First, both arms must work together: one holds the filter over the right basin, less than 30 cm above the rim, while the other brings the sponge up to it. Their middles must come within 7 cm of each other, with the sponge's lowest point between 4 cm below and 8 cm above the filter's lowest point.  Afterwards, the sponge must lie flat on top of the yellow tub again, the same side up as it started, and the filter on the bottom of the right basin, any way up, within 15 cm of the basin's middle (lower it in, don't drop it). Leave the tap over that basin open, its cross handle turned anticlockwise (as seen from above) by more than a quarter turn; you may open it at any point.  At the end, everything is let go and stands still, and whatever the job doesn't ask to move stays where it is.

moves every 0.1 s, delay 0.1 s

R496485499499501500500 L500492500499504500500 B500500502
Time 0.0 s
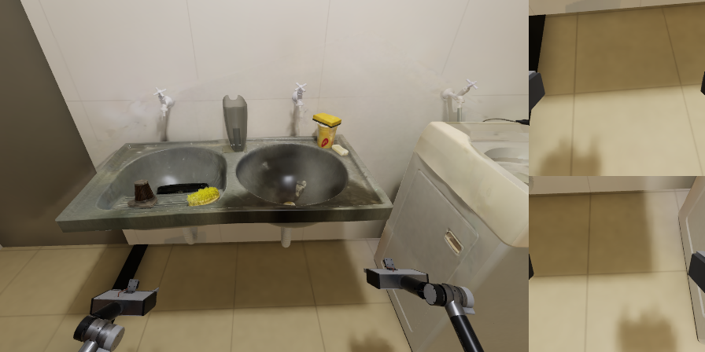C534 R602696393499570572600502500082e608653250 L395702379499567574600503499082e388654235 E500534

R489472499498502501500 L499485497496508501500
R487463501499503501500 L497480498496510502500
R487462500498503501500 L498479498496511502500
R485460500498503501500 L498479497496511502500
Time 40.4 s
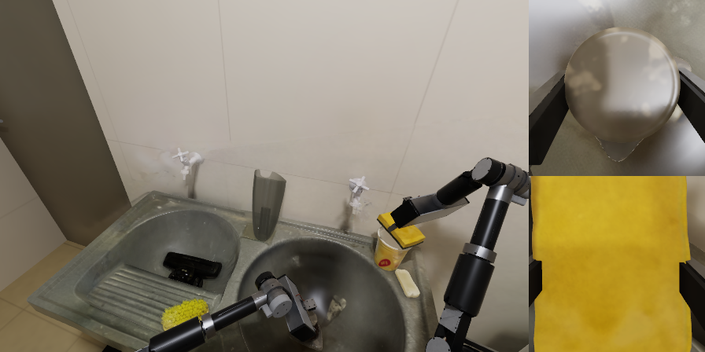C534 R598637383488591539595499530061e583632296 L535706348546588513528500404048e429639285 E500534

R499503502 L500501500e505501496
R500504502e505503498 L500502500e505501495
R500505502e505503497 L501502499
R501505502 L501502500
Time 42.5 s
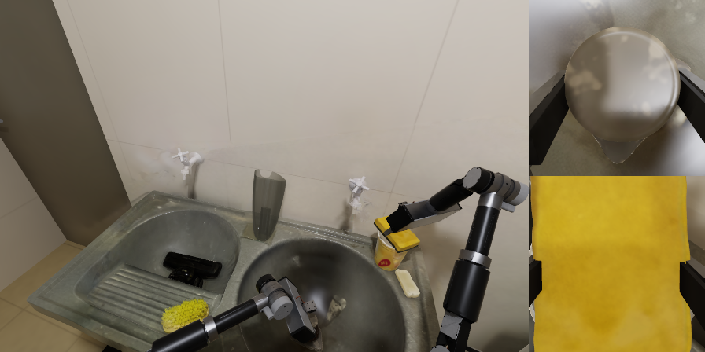C534 R598643385488591539596500529076e584634294 L535709349546588513528500404063e430639284 E500534

R500499500500500500506 L500500500500500500508
hold
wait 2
R500494500 L500489500500500500505
R500488500 L500479500500500500505
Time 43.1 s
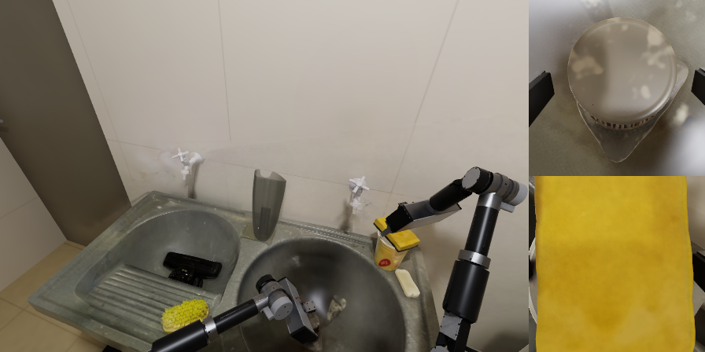C534 R598643385488591539596500529083e584633294 L535708348546588513528500404075e430639284 E500534

R500481501 L498467499500500500507
R500476501 L495460499500500500506
R501471498 L491452499
R502468495 L486448498
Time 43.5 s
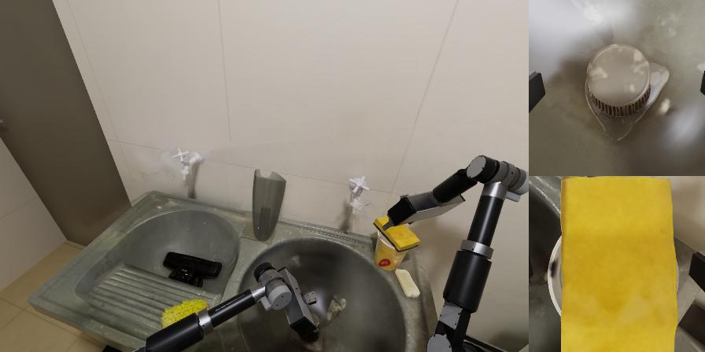C534 R598634384488592538595500530083e584630298 L533692348545588513528500404081e427639286 E500534

R503471494 L487452498
R503475494 L488458498
R502486497 L494477499
R501495500 L499493501
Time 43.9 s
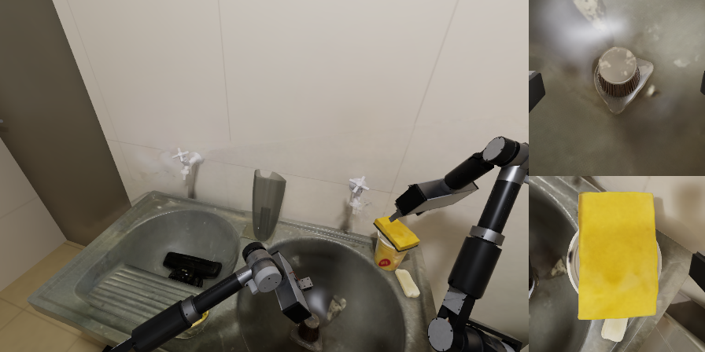C534 R599624382488591539596500529083e585626302 L528675347546588514528500404081e424638288 E500534

hold
hold
hold
hold
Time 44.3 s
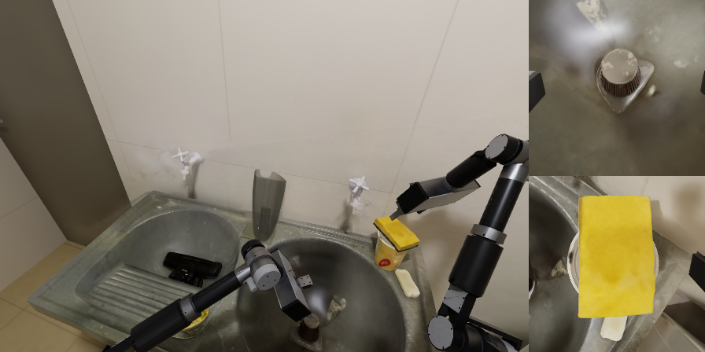C534 R599624382488591539596500529083e586626303 L528675347546588514528500404081e424637289 E500534

hold
hold
hold
hold
